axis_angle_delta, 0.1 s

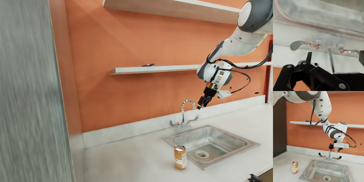R 650 -340 311, 41 13 -90, -29 96 1, 87. Camera -46 429 591, 92 -36 -13, -37 -93 -6

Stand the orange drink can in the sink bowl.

position: -3.2 3.9 0.6; rotation: -0.24 0.87 -0.43 8.4; gripper: 8.7
